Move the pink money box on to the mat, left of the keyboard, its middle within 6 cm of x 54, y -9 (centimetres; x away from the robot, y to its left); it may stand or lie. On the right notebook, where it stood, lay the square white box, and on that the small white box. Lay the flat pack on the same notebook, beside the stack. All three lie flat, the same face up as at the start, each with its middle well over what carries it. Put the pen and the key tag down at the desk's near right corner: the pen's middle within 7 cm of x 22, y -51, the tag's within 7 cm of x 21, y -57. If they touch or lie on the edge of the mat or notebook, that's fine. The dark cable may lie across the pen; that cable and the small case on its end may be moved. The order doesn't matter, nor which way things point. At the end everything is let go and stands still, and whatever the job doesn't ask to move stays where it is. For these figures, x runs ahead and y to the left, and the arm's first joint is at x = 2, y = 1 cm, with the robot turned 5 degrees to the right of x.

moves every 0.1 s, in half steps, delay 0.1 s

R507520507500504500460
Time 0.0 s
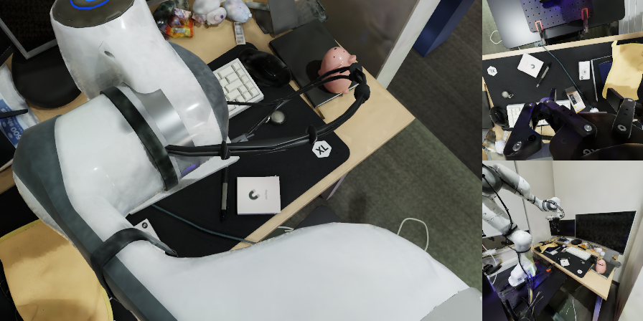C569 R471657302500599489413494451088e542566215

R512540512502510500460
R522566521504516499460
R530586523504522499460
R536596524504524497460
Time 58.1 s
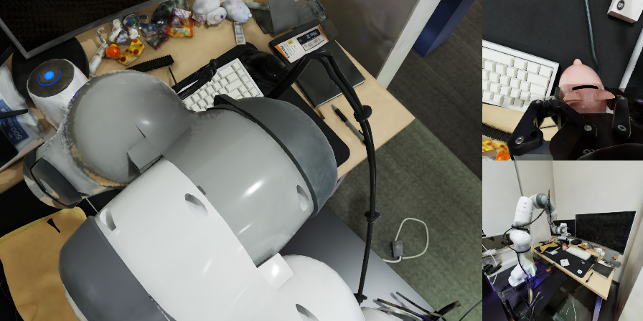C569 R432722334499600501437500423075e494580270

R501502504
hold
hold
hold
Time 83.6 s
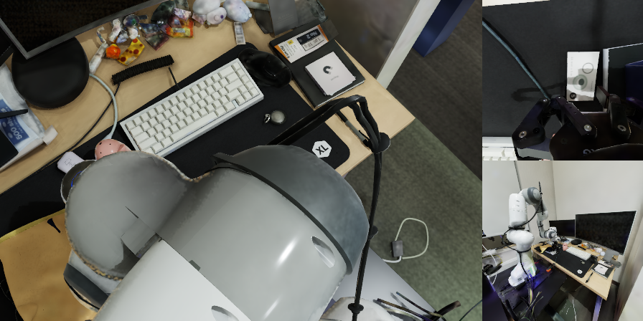C569 R447730298500600501417501444060e498572255

R499502504
hold
hold
hold
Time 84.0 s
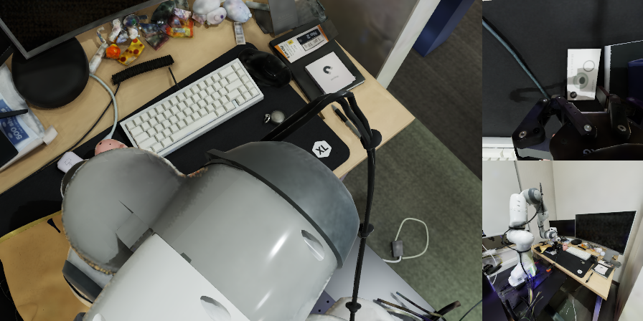C569 R447731298500600501417501445060e496572256

hold
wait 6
R502498498500500500460
R502498498500500500460
R502498498500500500460
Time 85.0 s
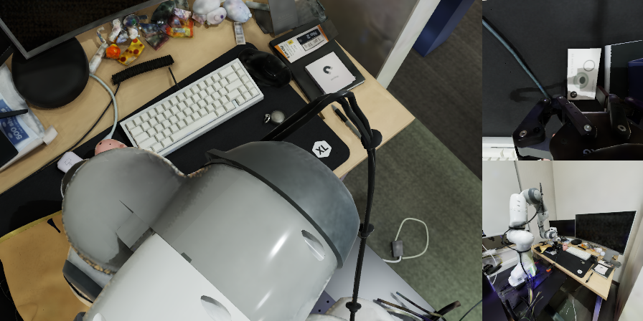C569 R447731298500600501417501445053e497572256

R502498498500500500460
R502498498500500500460
R502498498500500500460
R502498498500500500460
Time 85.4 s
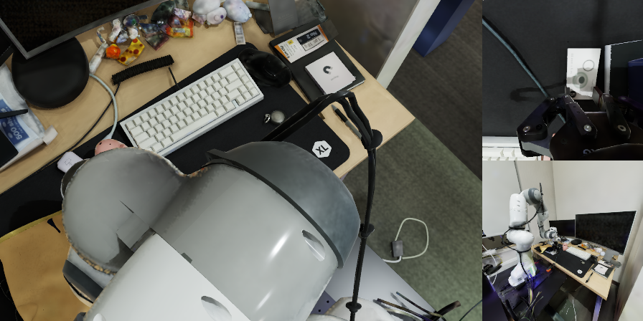C569 R447731299500600501417501444043e497572256

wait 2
R502484498
R502468498
R510440509
R521418515
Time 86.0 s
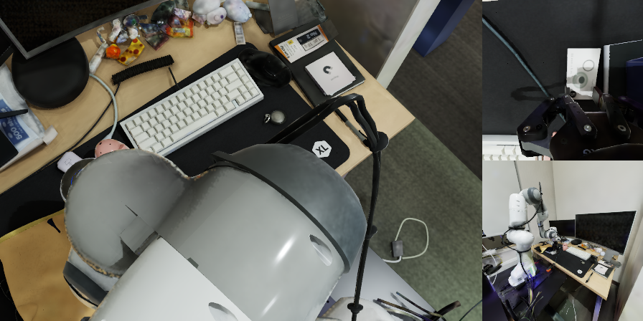C569 R447729299500600501417501445043e499571254

R540420534
R558430547
R568446554
R572466559
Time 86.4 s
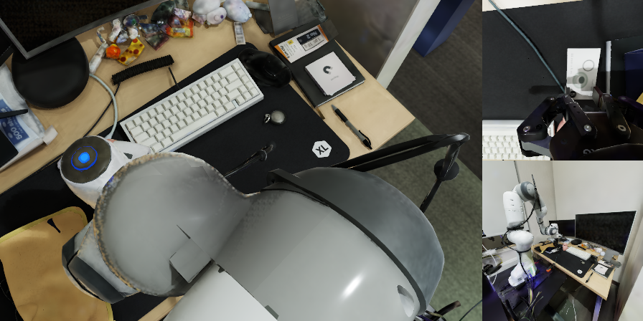C569 R452718304500600502416501446043e507567249

R571480559
R569490562
R567496562498498500490
R567498564
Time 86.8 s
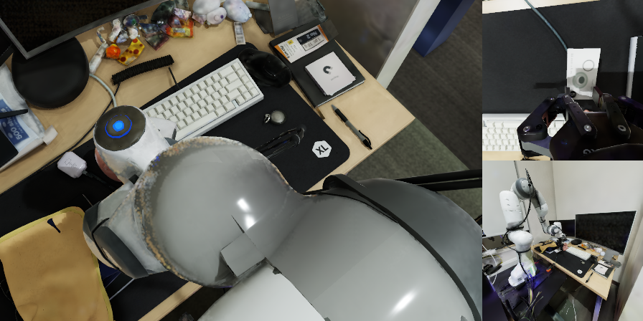C569 R463715314500600502416501446043e512566249

R564498569
R561498573
R559500575
R557502576
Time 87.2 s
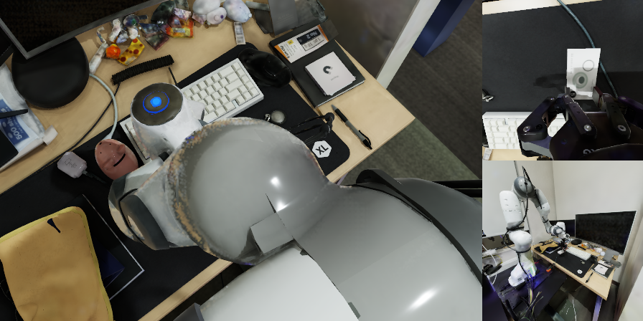C569 R475714323500600503416501446043e515566250

R557506578
R558510580
R558512582
R558512582
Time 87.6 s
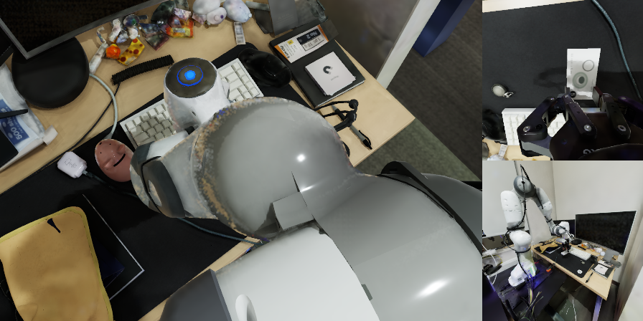C569 R485713332500600503416501446043e516567253

R558514584496500501490
R558514584
R559514586
R561514585
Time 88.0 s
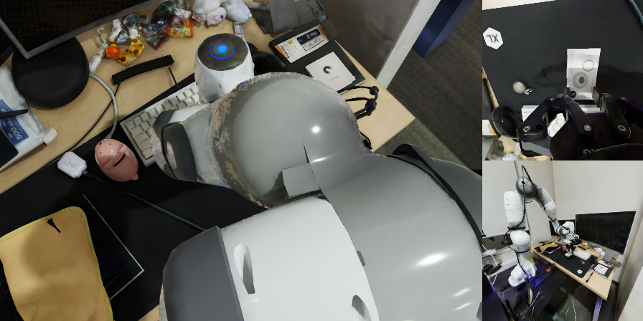C569 R496713342500600503415501447043e516568257

R559516586
R559516586
R559518586
R559518586
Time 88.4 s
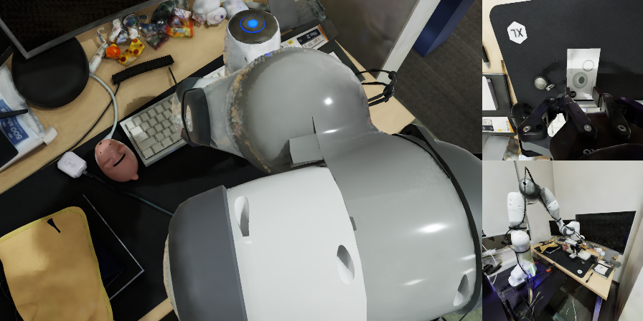C569 R506712352500600503415501448043e516570263

R559518588
R559518588
R559520588
R559522588496498501490
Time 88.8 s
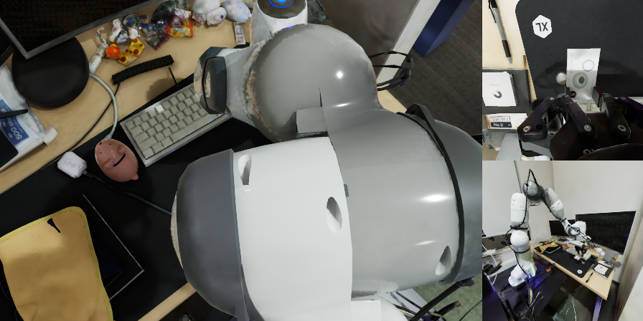C569 R517712362500600503415501448043e517573269

R559522588
R557524588
R557524590
R557526590
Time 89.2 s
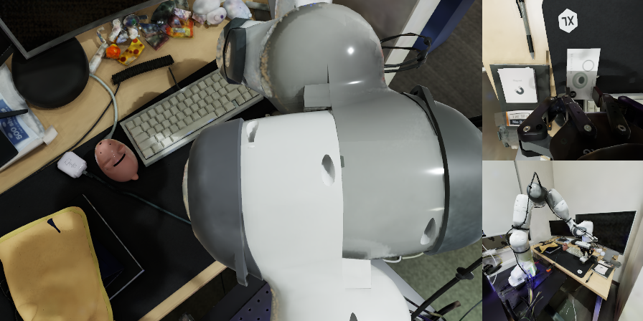C569 R528711373501600502414502449043e518577276

R557526590
R555528590
R555532590
R553534591497498505490
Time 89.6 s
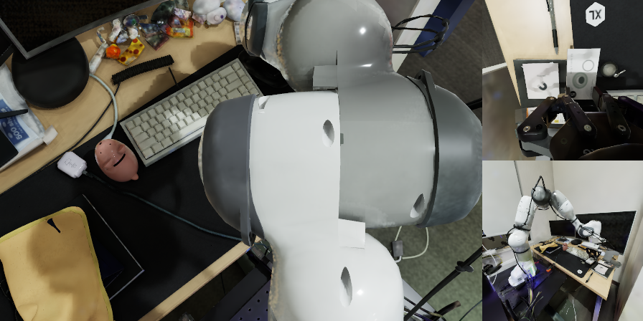C569 R539711383502600502414502449043e520582283

R546544586
R537550579497496505490
R526554571499496504490
R514554561499496504490
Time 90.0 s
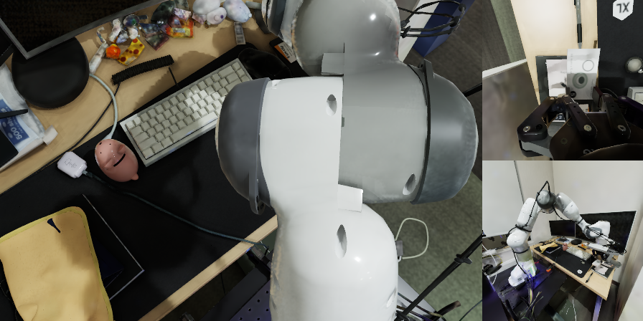C569 R549712392502600501413503450043e523588290

R506552552499494506490
R494546539497494507490
R487546531497494507490
R482548523499496506490
